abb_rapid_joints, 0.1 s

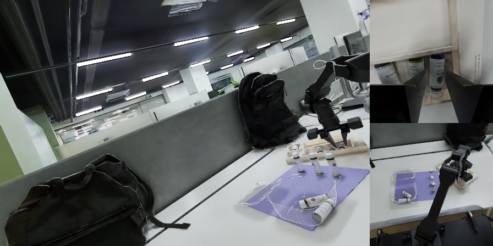R joints -37 148 120 -60 6 35, 383 -316 27, -4 -11 -99, -95 -30 7, 29. Camera -24 583 398, 86 -51 -6, -49 -78 -38
MoveAbsJ [-37.3,148.2,120.4,-60.2,6.4,34.8], vmax, fine, tool0;
g_MoveTo 29.0;

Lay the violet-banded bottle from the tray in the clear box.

MoveAbsJ [-38.1,147.8,118.3,-58.6,6.3,34.2], vmax, fine, tool0;
